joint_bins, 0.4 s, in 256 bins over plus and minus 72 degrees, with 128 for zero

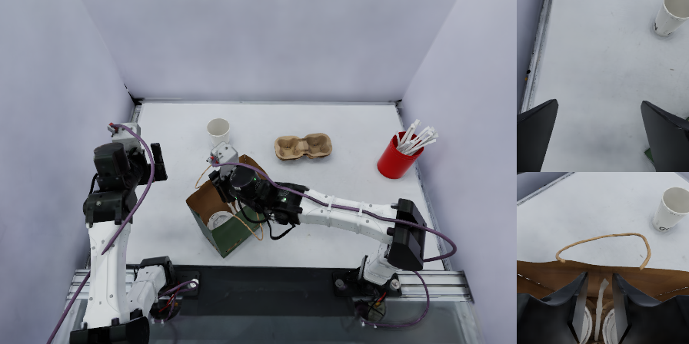R joints 69 93 79 -9 21 8, 225 132 261, 64 68 -35, 73 -68 1, 27. L joints 7 49 61 -43 1 0, 262 338 276, 86 10 -51, 12 -99 0, 91. Camera -177 19 965, 52 1 -86, 0 -100 -1

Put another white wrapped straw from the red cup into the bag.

128 126 134 119 128 129 77 128 128 128 128 128 128 255
